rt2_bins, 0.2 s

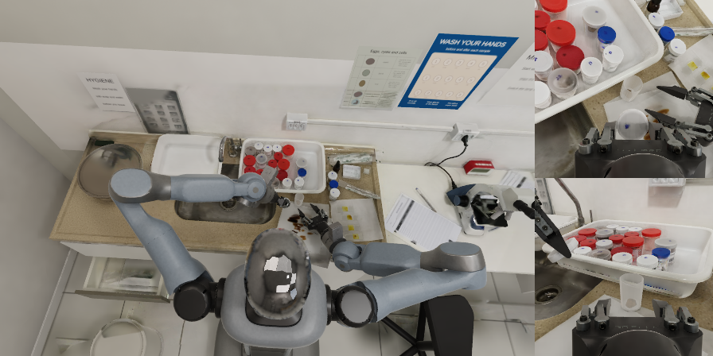R 420 -124 52, 78 45 -44, 47 -88 -6, 57. L 405 -31 124, 23 -41 -88, -53 -82 24, 43. Camera -110 22 1268, 48 2 -88, 6 -100 1

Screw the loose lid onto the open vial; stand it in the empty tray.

0 132 130 125 128 128 128 113 128 128 128 128 128 128 197
